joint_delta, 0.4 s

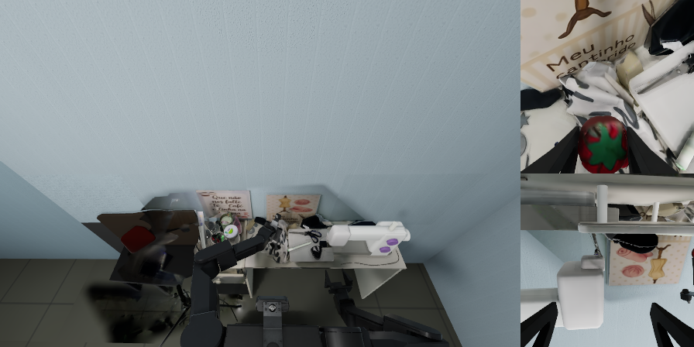R joints -7 64 68 -112 109 42 44, 335 -322 116, 99 9 -10, -9 100 0, 82. L joints 58 -14 -80 80 62 31 -44, 556 -33 145, 56 -35 -75, -54 -84 0, 41. Camera -42 7 1292, 67 4 -74, 2 -100 -3

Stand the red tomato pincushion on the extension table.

R500500500500500500500501 L499580496431485432504495
